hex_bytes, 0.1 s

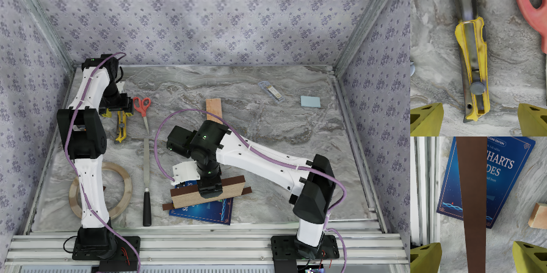R 8 793 302, 1 100 -1, -19 1 98, 60. L -317 897 602, -1 100 -2, 100 1 7, 60. Camera 971, 0 87 49, 100 0 0

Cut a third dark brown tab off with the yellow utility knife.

8008008008008008005B18017FD804800800800593
